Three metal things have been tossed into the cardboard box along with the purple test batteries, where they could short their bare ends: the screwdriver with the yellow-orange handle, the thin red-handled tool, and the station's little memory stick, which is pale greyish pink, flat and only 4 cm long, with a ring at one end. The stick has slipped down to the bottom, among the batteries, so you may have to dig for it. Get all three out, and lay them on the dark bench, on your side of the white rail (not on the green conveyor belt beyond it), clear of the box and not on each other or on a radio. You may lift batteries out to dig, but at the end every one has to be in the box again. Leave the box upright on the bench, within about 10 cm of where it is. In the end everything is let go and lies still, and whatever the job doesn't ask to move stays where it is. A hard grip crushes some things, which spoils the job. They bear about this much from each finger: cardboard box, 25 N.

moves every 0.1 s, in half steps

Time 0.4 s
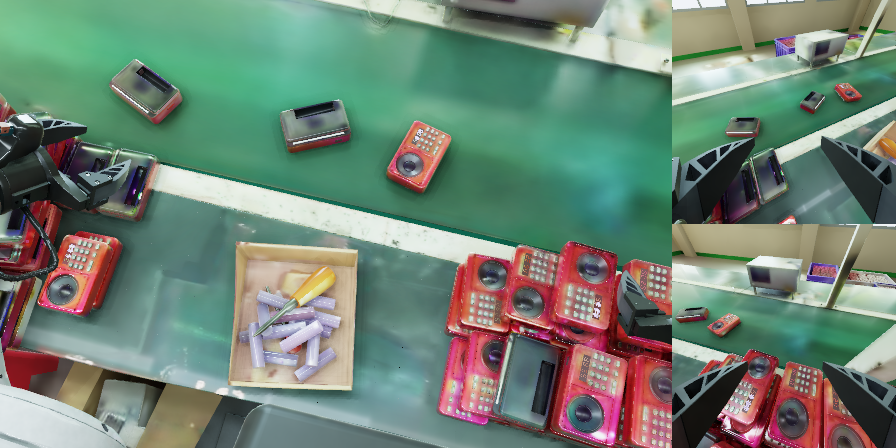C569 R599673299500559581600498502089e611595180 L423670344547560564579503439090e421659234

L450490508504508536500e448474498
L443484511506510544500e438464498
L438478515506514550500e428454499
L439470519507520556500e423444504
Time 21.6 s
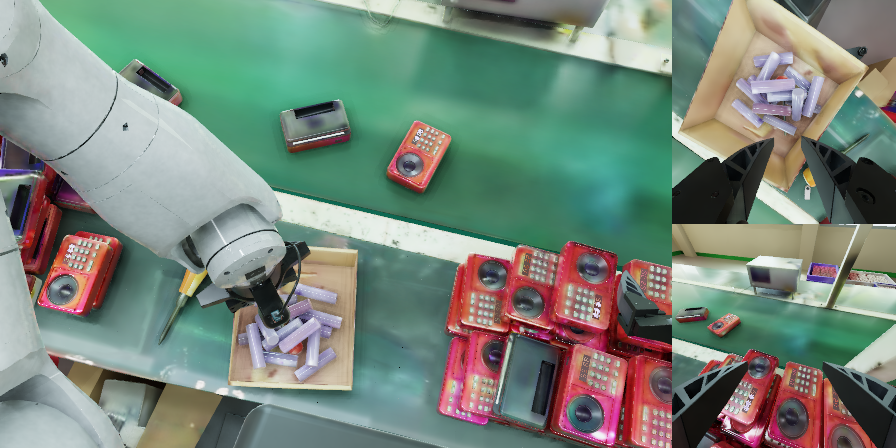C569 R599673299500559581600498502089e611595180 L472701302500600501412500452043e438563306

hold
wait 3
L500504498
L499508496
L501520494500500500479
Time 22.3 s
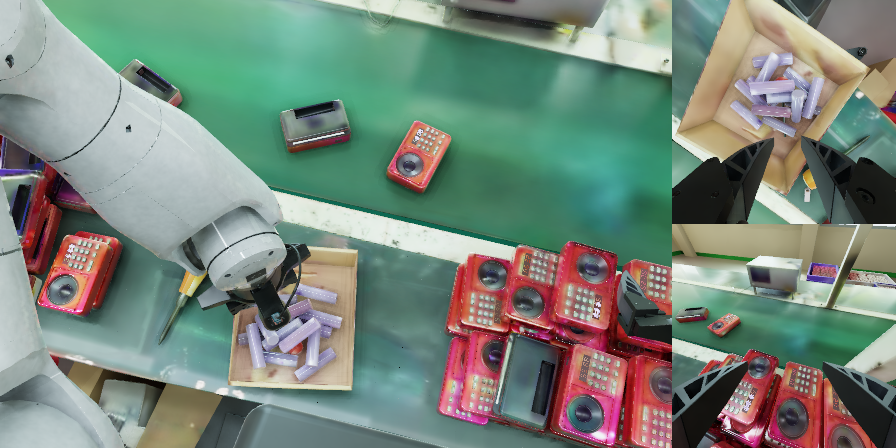C569 R599673299500559581600498502089e611595180 L472702301500600501412500452038e439565307

L500532492500502500479
L499538488498502500474
L497540488498502500485
L498540492500502500486
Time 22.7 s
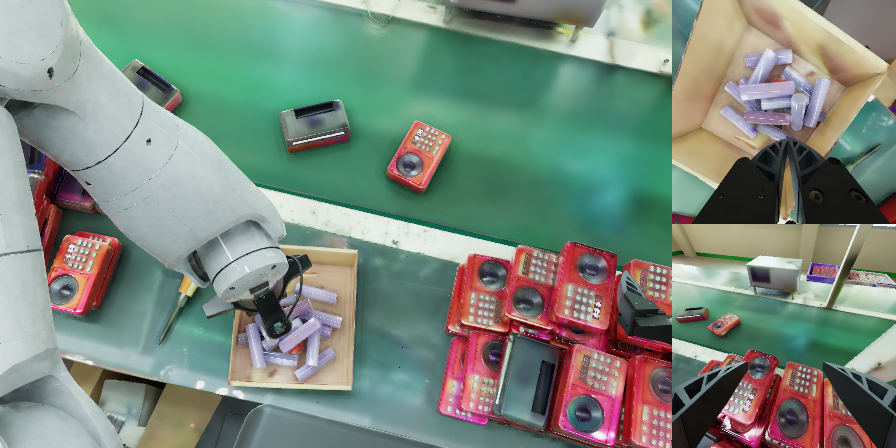C569 R599673299500559581600498502089e611595180 L473710300500600501412500453003e441571309

L499542494500502500494
L499536494
L499530496
L501524498
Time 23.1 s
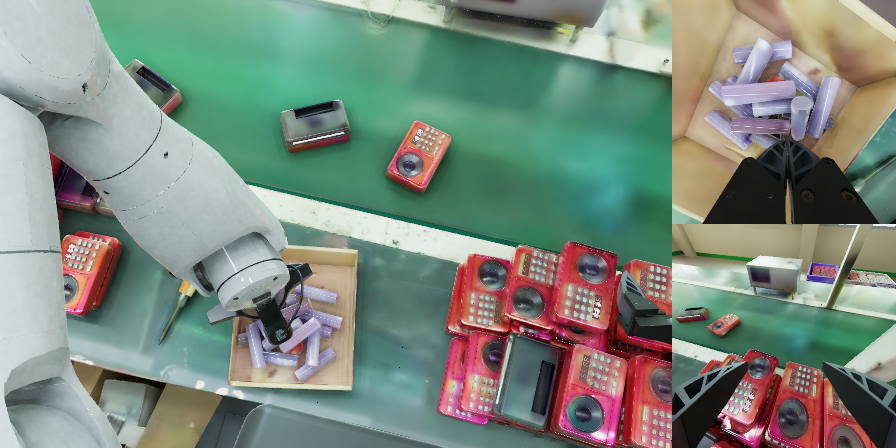C569 R599673299500559581600498502089e611595180 L472716299500600500412500453000e443577311

L502520500498498500500
L508514498498496500500
L512510499500492500500e519508504
L510506500500494500500e521502501
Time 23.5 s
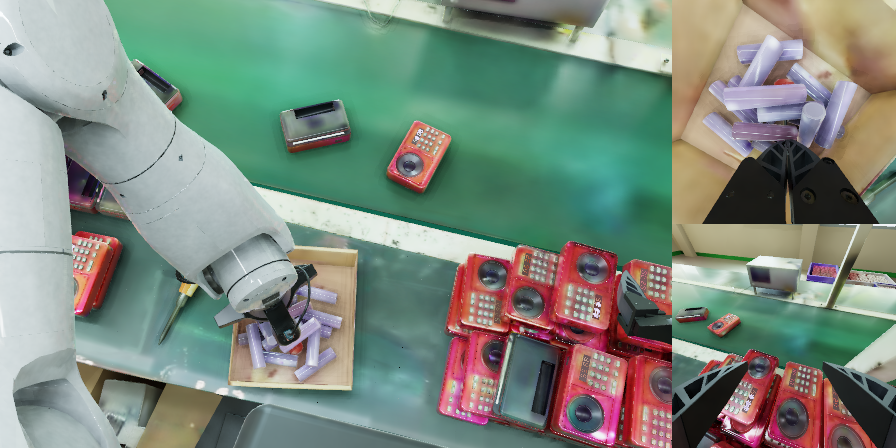C569 R599673299500559581600498502089e611595180 L475719299501600500414500450000e445580312

L504502501
L500502500500498500517
L500502498500498500517
L500500500500498500512
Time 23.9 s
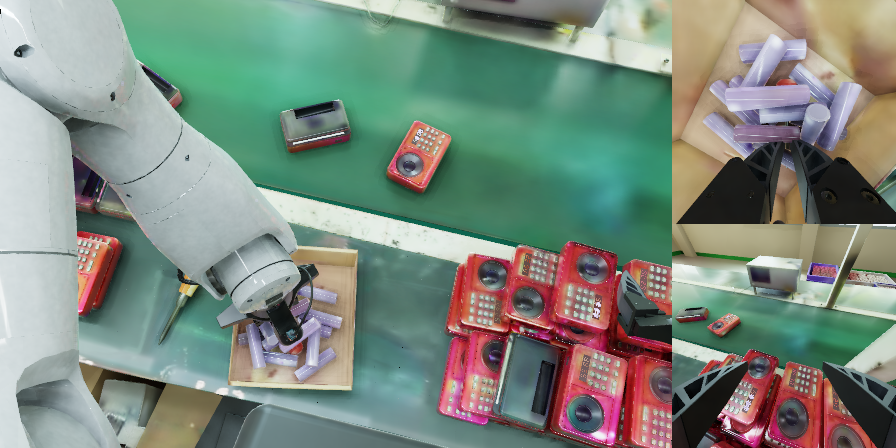C569 R599673299500559581600498502089e611595180 L475719299500600500414500449016e446580312

Le510496500
Le510496500
hold
hold
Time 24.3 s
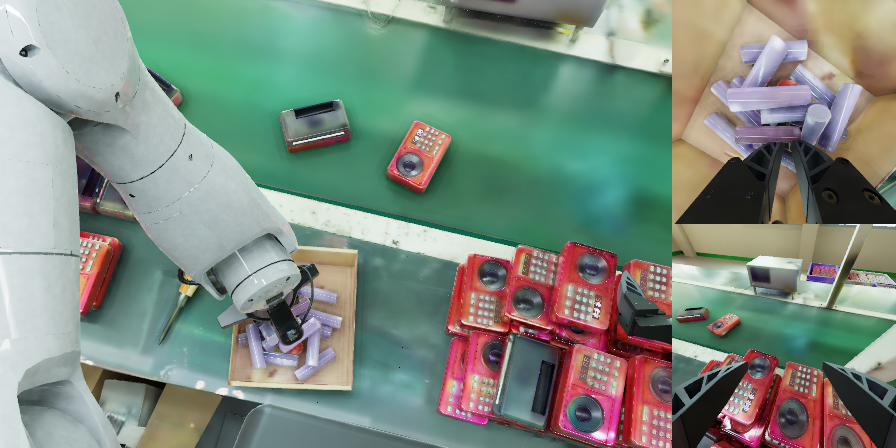C569 R599673299500559581600498502089e611595180 L475719299500600500414500448017e447579312

hold
L500502500
L500504500
L500510498
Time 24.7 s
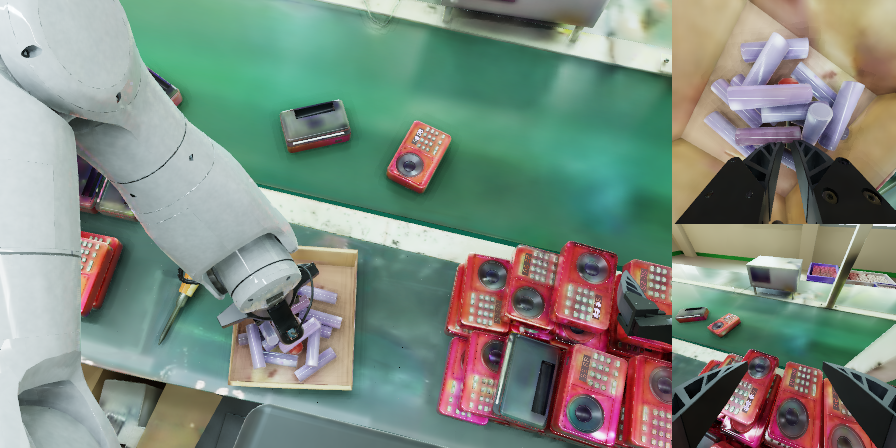C569 R599673299500559581600498502089e611595180 L475720300500600500414501448017e448580312

L500516498
L500514498500500500496e523506501
L500510498e525500500
L500504498499502502485
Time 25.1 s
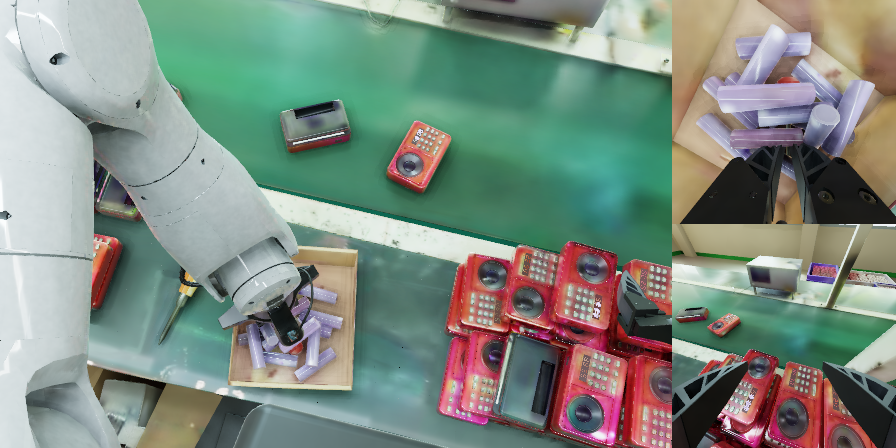C569 R599673299500559581600498502089e611595180 L475722300500600500414500448009e450581313

L500502498498502500487
hold
hold
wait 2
L500496500502500501497
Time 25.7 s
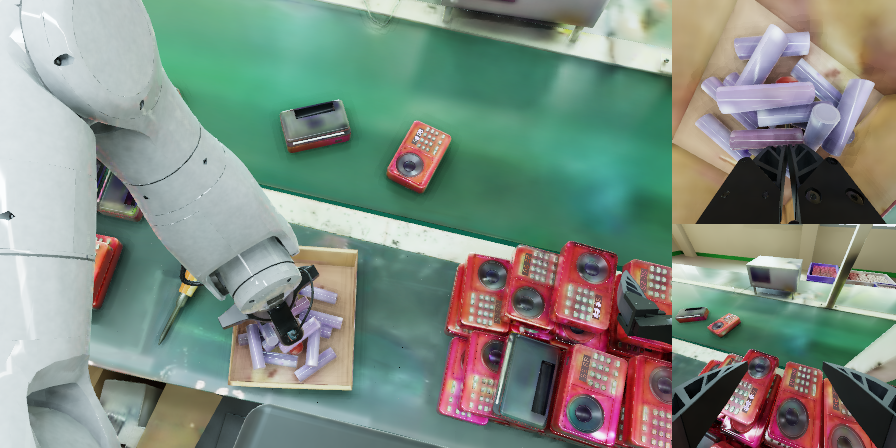C569 R599673299500559581600498502089e611595180 L475722300500600500414500449004e451580313

L499492502505500503497
L496482507510500506497
L496474511512500507497
L495466514509500504497
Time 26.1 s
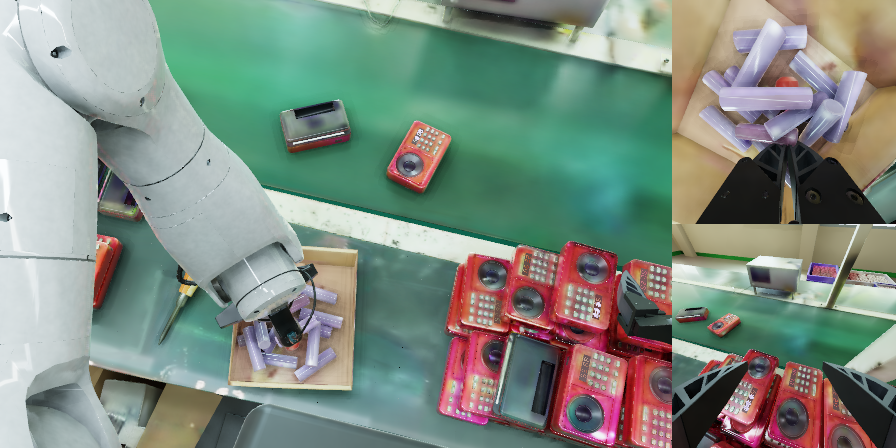C569 R599673299500559581600498502089e611595180 L473718301496600506414500449004e452577312

L493460516507500503497e510458489
L488452519e503446485
L490446519
L490438517
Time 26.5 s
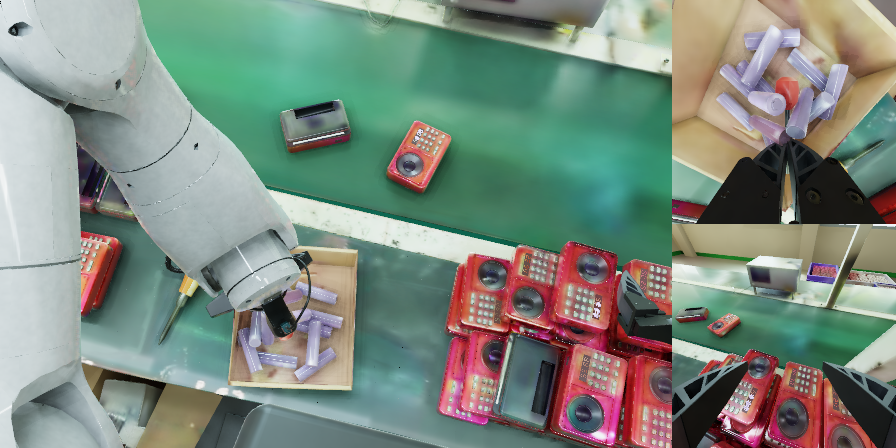C569 R599673299500559581600498502089e611595180 L471709303495600508414500449004e452568309

L491432514
L495446512
L498462511
L499482504
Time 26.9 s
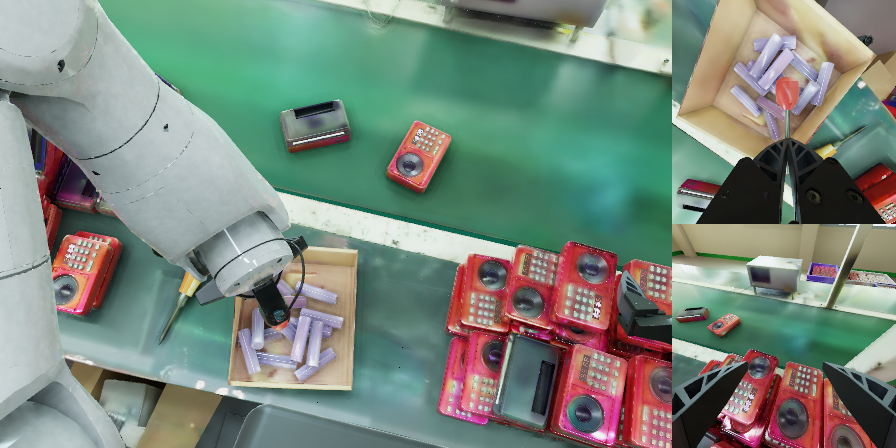C569 R599673299500559581600498502089e611595180 L471699305495600509414500449004e449558305

L499494504
hold
hold
hold
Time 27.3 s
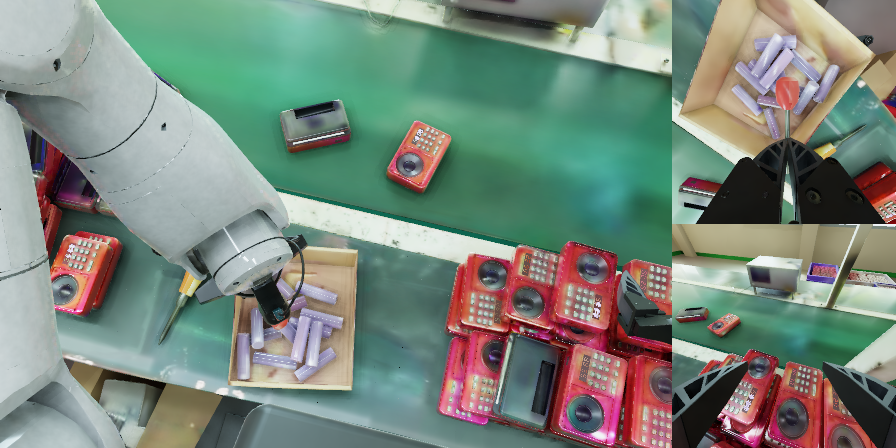C569 R599673299500559581600498502089e611595180 L471699305495600509414500449004e448558304

hold
L482498502498508500497
L466498506496518501497
L429496513492536502497
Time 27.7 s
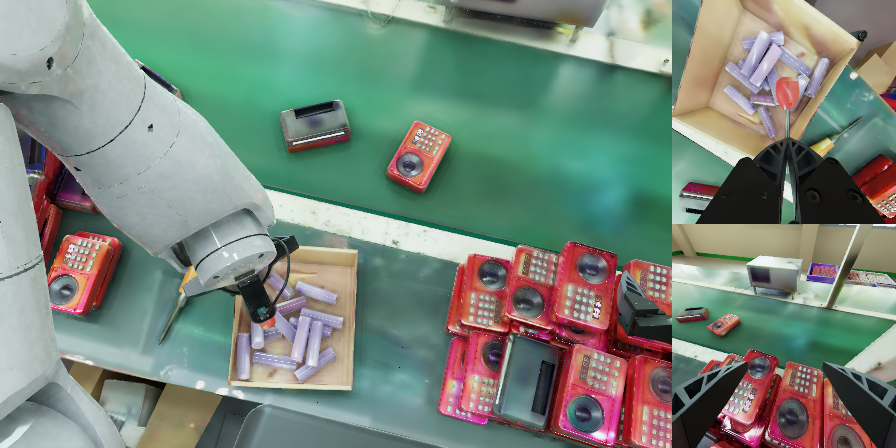C569 R599673299500559581600498502089e611595180 L467699305496600507411499455004e448557304

L399494518488550501497
L376496525488554501497
L373500526490558500497
L376512523489556498497
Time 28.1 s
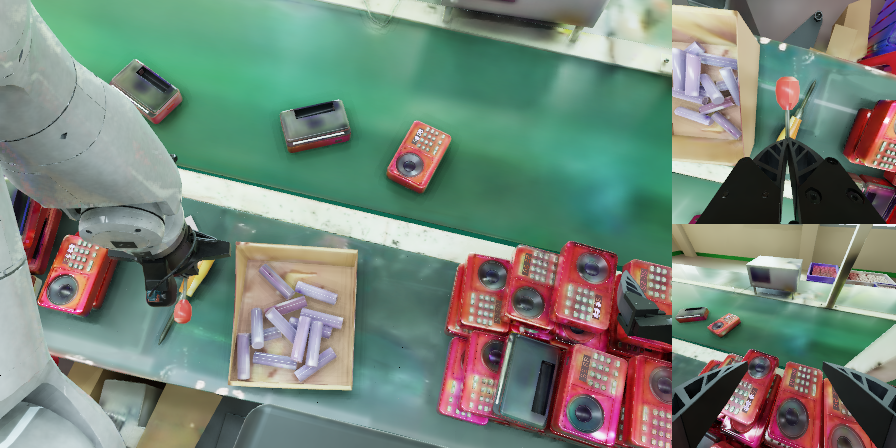C569 R599673299500559581600498502089e611595180 L443699310498600498400498502004e444554302

L385520519489552498497e460528514
L416548512492532500497e461552526
L450570504496516499497
L476582495496508499497
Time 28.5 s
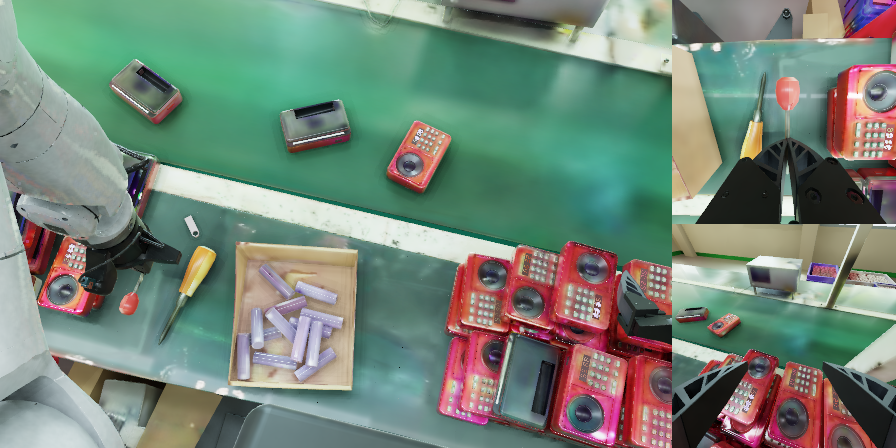C569 R599673299500559581600498502089e611595180 L427709313498600494403499524004e438564306

L492584492
L500568492
L500550492
L501530496
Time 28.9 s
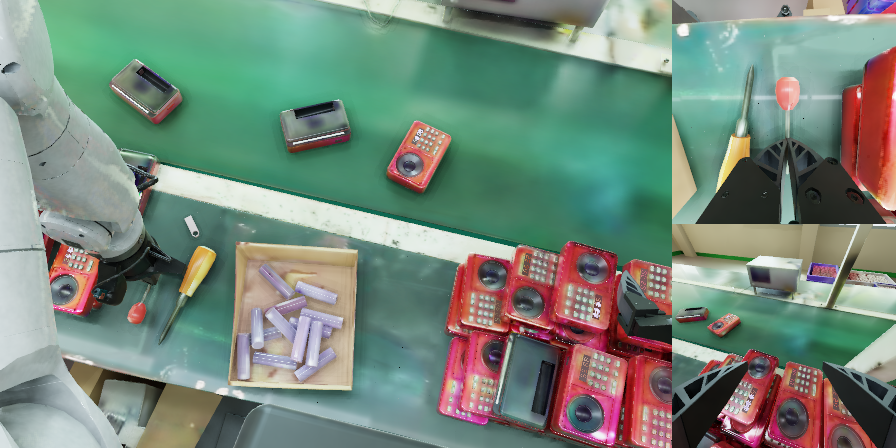C569 R599673299500559581600498502089e611595180 L427721312498600493403500525004e436575310

L501516496e484514500
L501506498500498500519e483504498
L504502499500498498519
L504502499500500498513
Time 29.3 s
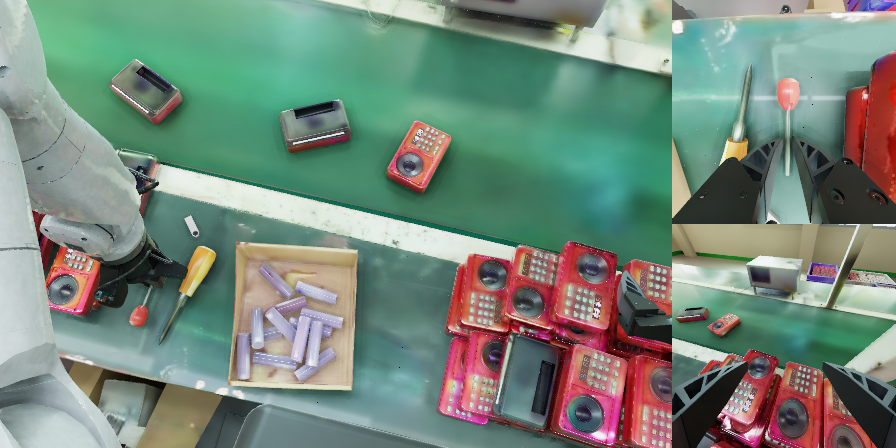C569 R599673299500559581600498502089e611595180 L426722312498600493403500524021e434576310

hold
hold
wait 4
L500486500
L500472500
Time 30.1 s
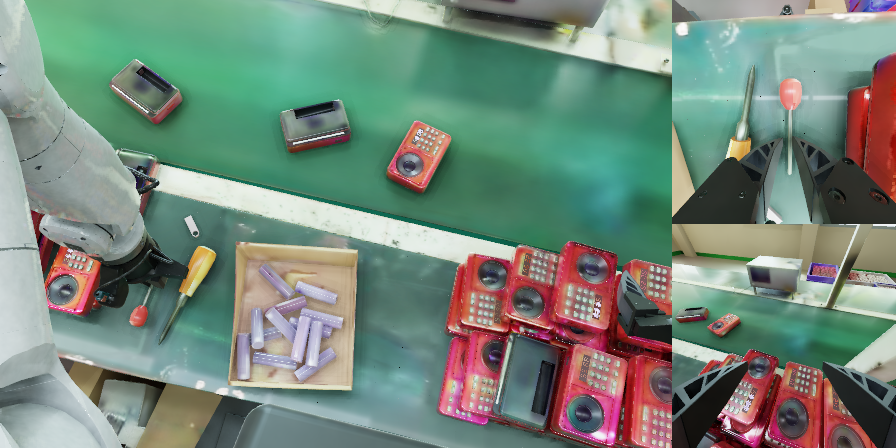C569 R599673299500559581600498502089e611595180 L427721311499600493403501524022e434574309

L500444502500500500507
L503424505502500501507
L507418511502500501521
L511420510502500500518
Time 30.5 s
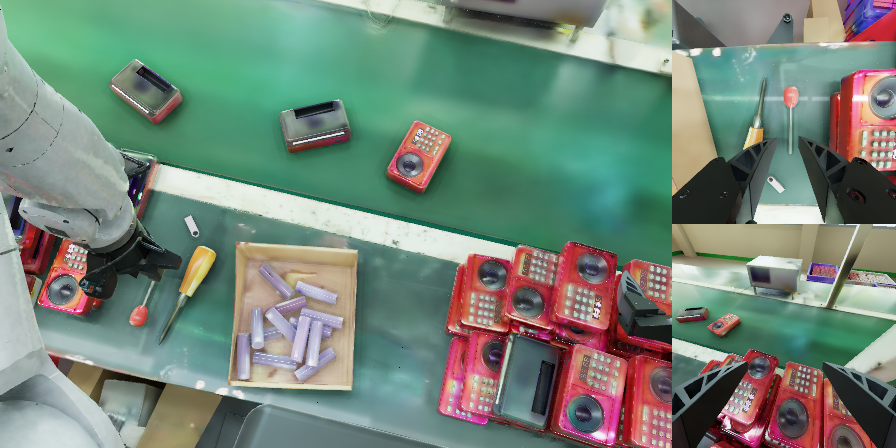C569 R599673299500559581600498502089e611595180 L428707311499600492403501524040e435562305

L513422511502500500529e501428461
L513420511502500501521
L513422513502500501529
L513424511502500501520
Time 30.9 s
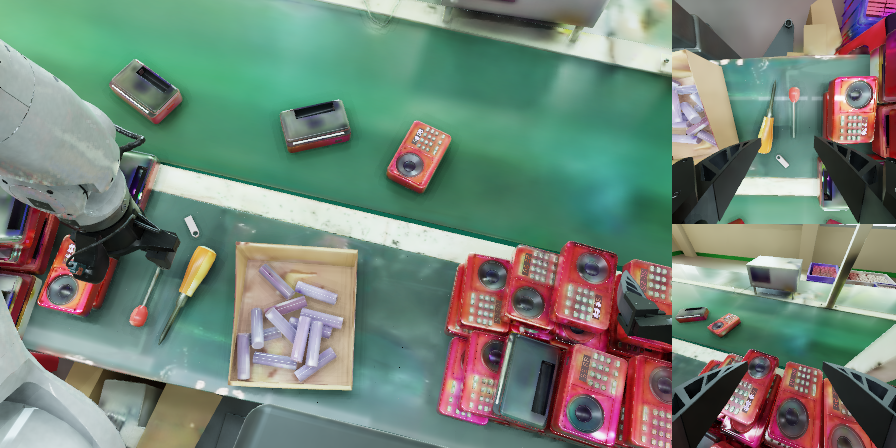C569 R599673299500559581600498502089e611595180 L431694312498600492403500524074e437550298

L509446510502500500516
L506464507502500500507
L500482502
L498494500
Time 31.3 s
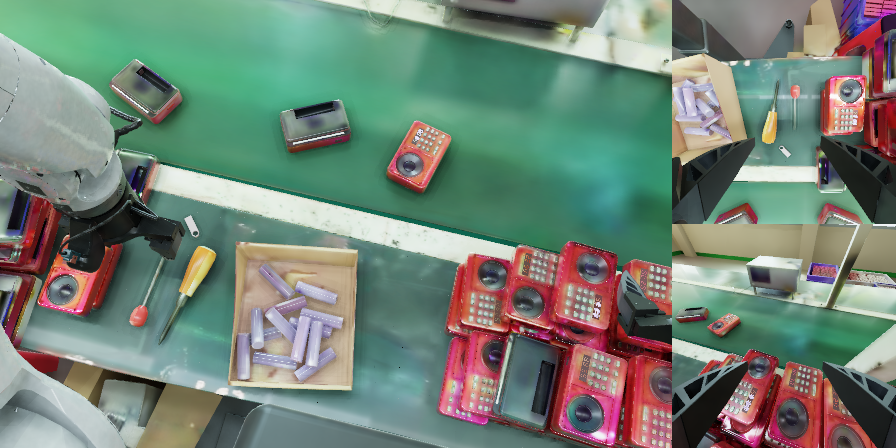C569 R599673299500559581600498502089e611595180 L432686313499600493403501525089e438544293

hold
hold
hold
hold
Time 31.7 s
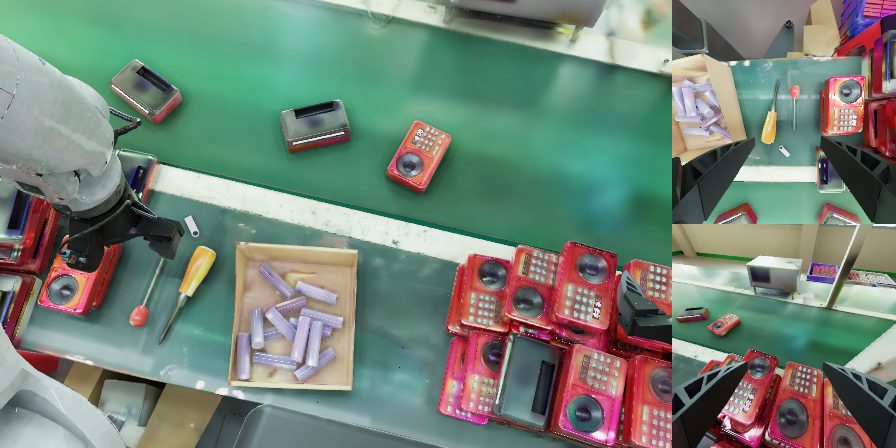C569 R599673299500559581600498502089e611595180 L432686313499600493403500524089e438544293

hold
hold
hold
hold
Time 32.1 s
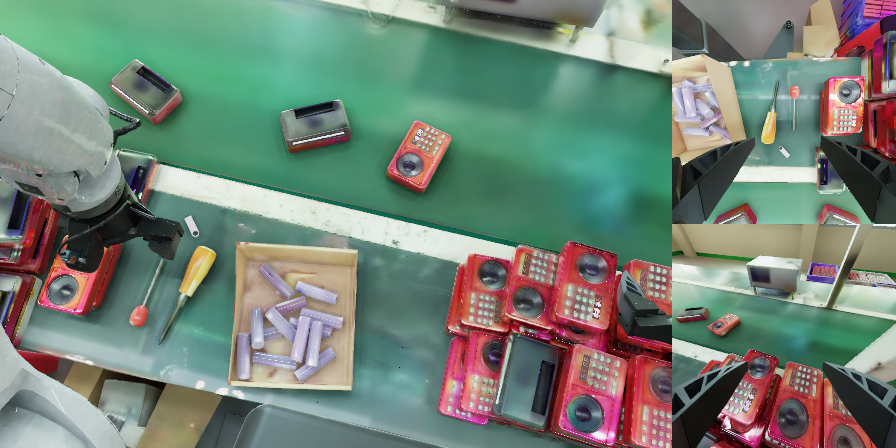C569 R599673299500559581600498502089e611595180 L432686313499600493403500524089e438544293

hold
hold
hold
hold
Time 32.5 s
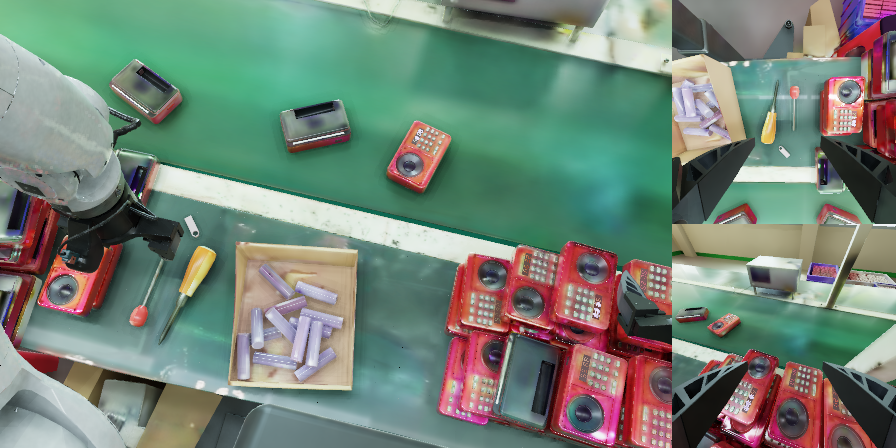C569 R599673299500559581600498502089e611595180 L432686313498600493403500524089e438544293

done
